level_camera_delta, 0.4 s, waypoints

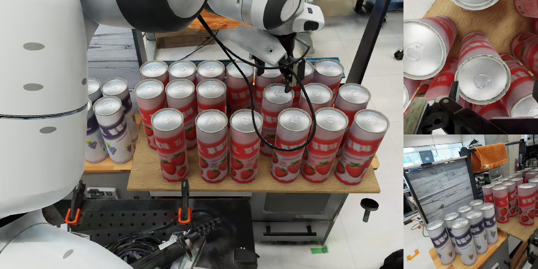R 160 601 704, 3 100 2, -66 0 75, 88. Camera 908, -3 75 67, 100 4 0

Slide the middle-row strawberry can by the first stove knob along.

R513526497497497504501
